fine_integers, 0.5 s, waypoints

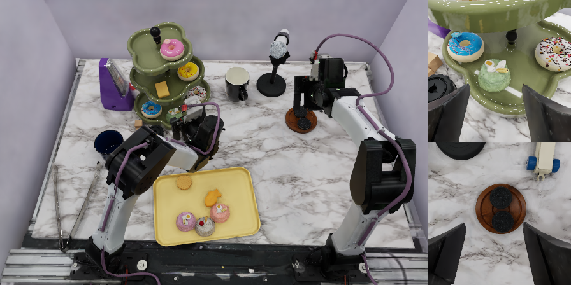R 477 -275 132, 71 4 -71, 5 -100 0, 74. L 458 129 61, 84 53 -12, 53 -85 -1, 68. Camera -165 16 955, 51 0 -86, 1 -100 0
47694,-27549,13156,-28820,-770,-11986,7435,45788,12863,6144,-20290,-5656,-17925,6770

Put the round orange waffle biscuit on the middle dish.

47691,-27545,13163,-28805,-785,-11981,7456,37559,10843,8161,-23550,-3525,-17522,6852
